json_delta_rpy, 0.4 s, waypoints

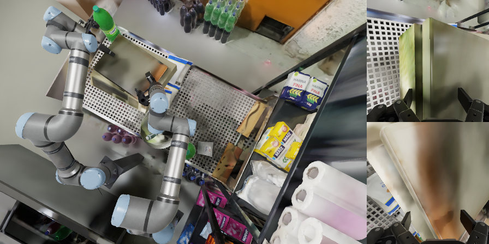R 649 279 293, 33 49 -81, 30 76 58, 88. L 637 577 287, 14 -59 -80, 0 -81 59, 82. Camera 493 -39 1333, 6 5 -100, 58 -81 -1

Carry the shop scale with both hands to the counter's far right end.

{"right": {"position": {"x": 12.6, "y": -10.7, "z": 4.0}, "rotation": {"roll": 0.5, "pitch": -0.4, "yaw": 0.6}}, "left": {"position": {"x": 15.1, "y": -21.1, "z": 4.0}, "rotation": {"roll": -0.5, "pitch": -0.2, "yaw": -0.2}, "grip": 0.93}}
